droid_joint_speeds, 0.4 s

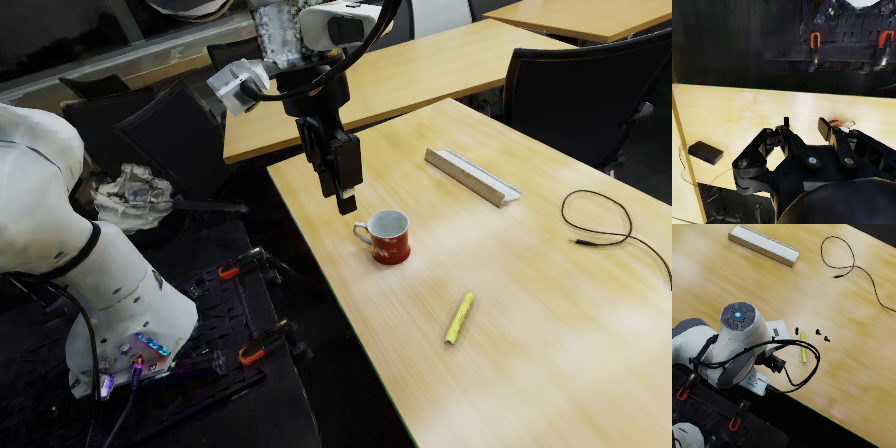R joints -10 -27 -7 -153 -16 124 -9, 346 -143 356, -6 -16 -99, -1 99 -16, 52. Camera 240 -487 628, 20 72 -66, 89 -41 -18

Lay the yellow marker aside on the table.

[0.09, 0.83, -0.14, 0.21, 0.17, 0.70, -0.48, 0.41]
